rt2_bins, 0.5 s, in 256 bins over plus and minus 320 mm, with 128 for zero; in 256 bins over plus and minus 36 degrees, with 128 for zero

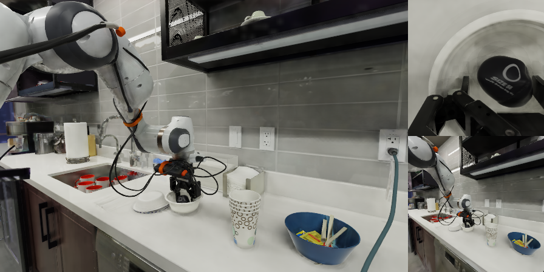R 621 148 24, 5 1 -100, -11 99 0, 76. Camera 103 -424 372, 74 67 -10, 67 -74 -1

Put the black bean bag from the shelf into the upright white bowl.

0 128 128 159 128 128 128 34
